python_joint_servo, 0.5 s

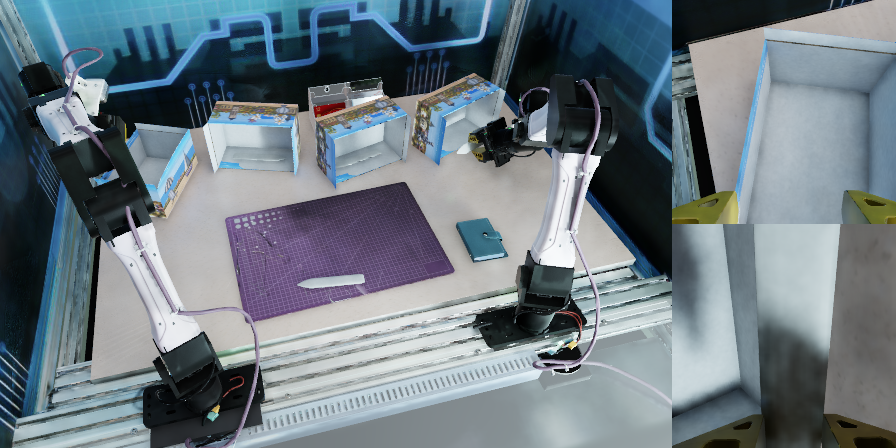R joints -22 115 64 4 -35 58, 476 -394 47, 73 32 -61, -56 -24 -80, 22. L joints 22 116 105 -38 27 27, 522 432 201, 70 -20 -68, -27 -96 0, 42. Camera -438 176 856, 67 -16 -73, -24 -97 -1
right.servo_j([-0.391, 2.009, 1.111, 0.074, -0.610, 1.013])
right.gripper.move(0.022)
left.servo_j([0.388, 2.017, 1.830, -0.661, 0.471, 0.464])
left.gripper.move(0.042)

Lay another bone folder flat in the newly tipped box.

right.servo_j([-0.279, 2.130, 1.264, 0.122, -0.487, 1.137])
right.gripper.move(0.016)
left.gripper.move(0.043)
